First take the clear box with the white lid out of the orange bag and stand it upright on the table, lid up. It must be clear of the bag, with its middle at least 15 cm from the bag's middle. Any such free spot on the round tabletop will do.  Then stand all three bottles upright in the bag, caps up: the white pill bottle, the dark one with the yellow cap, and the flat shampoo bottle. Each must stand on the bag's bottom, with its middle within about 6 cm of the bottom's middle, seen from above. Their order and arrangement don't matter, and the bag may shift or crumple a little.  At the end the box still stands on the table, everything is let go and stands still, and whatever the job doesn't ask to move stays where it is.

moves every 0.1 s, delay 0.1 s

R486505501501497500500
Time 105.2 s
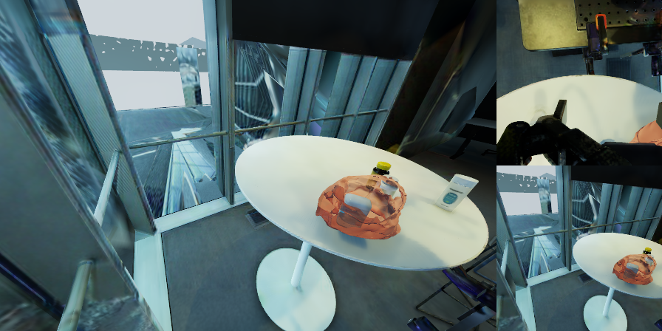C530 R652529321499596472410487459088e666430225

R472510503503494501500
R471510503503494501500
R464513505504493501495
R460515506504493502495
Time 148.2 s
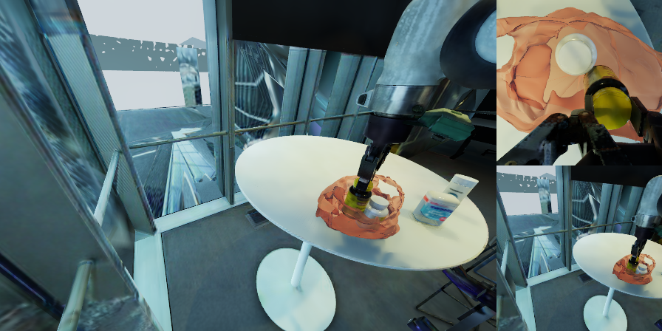C530 R573563333501600498427500431040e638434256

R496519500
R496516501
R496512501
R496511500
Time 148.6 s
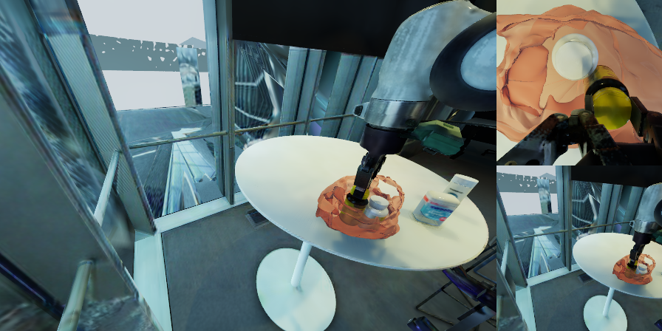C530 R573569333501600498427500431040e636436259

R496510500
R497510500
R497510500
R497510500
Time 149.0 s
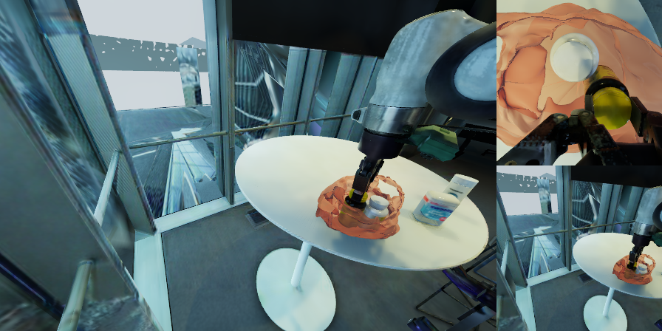C530 R573571333501600498427500431040e635436260

R497508500
R497505500
R497503500
R497503500
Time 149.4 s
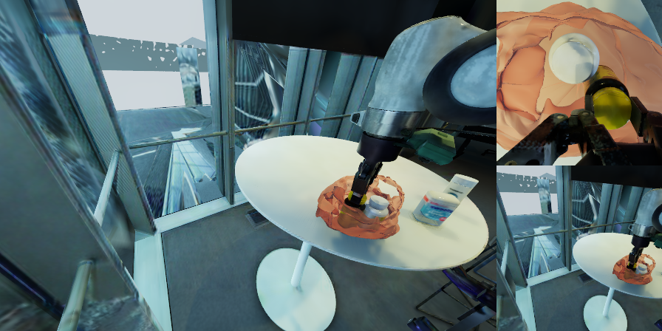C530 R573572333501600498427500431040e634437260

R497503500
R497503500
R497503499
R498503499
R499503498
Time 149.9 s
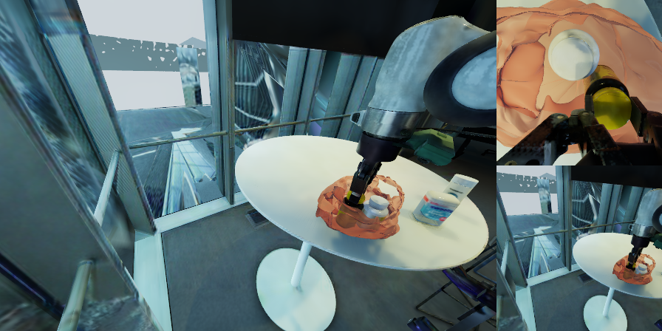C530 R572572333500600500427500431040e634437260

R500503498
R501503498
R501503498
R501503498
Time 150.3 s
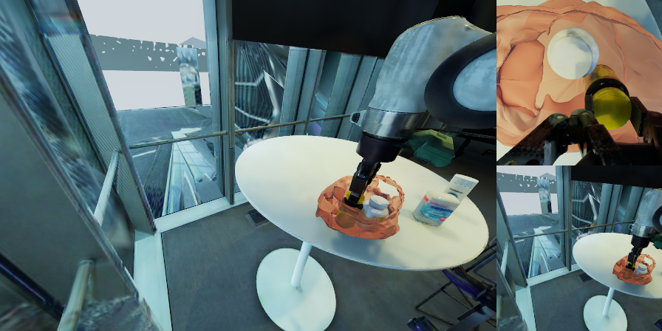C530 R572572333500600500427500431040e634437260

R501502498
R501502498
R501502498
R501502498
R501502498
R501502498
R501502498
R501502498
R501502498
R501501498499500500520
R501501498499500499520
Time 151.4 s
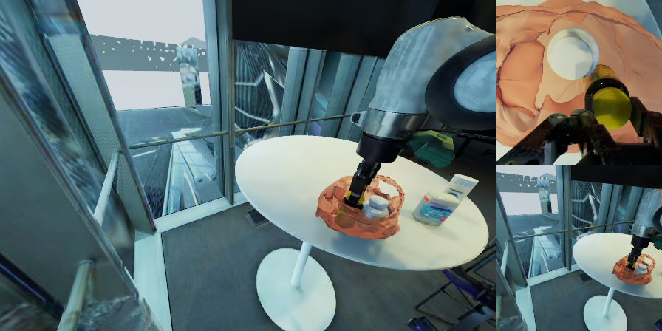C530 R572572333500600500427500431040e634437260

R501501498499500499520
R500499499499500500514
R501483503500500500506
R503467504
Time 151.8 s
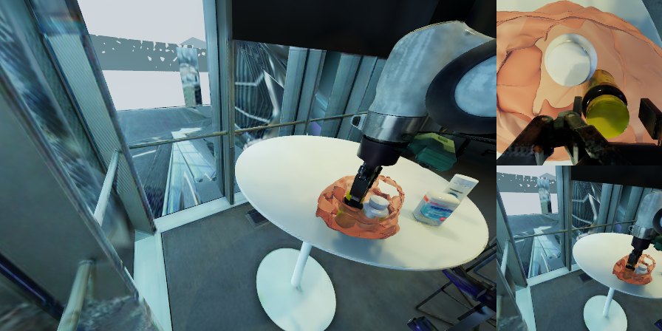C530 R573574332500600499427500431060e634437260

R520453508500502500500
R538442509500503500500
R551450511499504500500
R558463509499503500500
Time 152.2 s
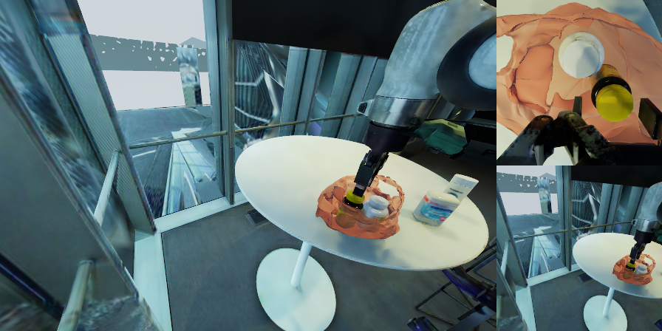C530 R576565335500600501425501434060e638435257

R560477505498502500500
R545487500
R543491500498500499500
R543492501498500500500
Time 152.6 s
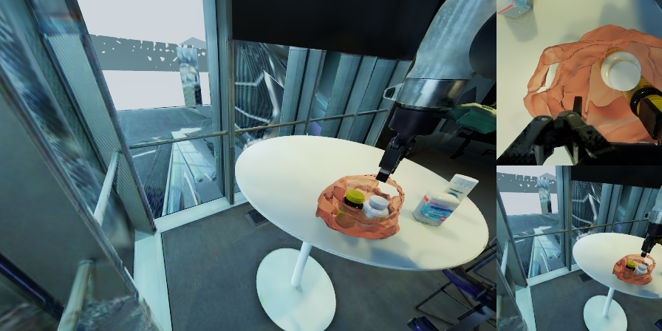C530 R591559339500600501422501438060e645432252

R549492504
R541491503499499500500
R542490504499499500500
R543490504499500500500
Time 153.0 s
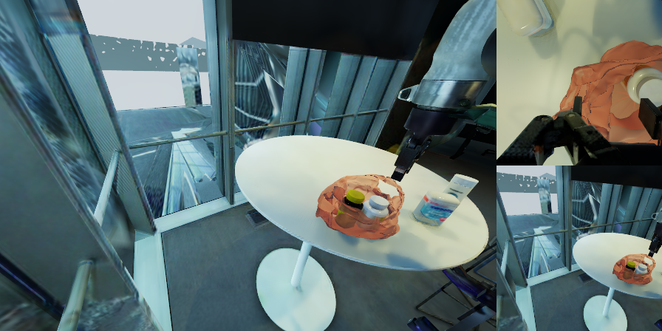C530 R602559340500600500420500440060e648431250

R548490505
R540490504499499500500
R542490504500499501500
R543491504500500501500
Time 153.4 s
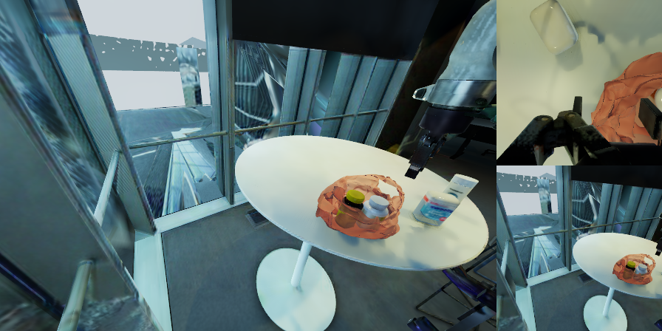C530 R615559343501600500418501443060e652431249

R548491505
R539491504500499501500
R540492505500499501500
R542492505500500501500
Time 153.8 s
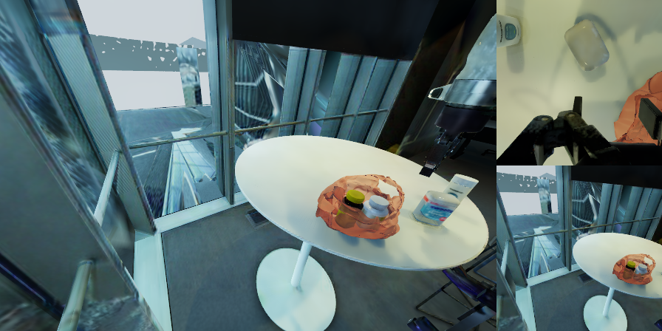C530 R626559345500600500416500445060e654430248

R547493507
R538493505
R540493506
R541494506
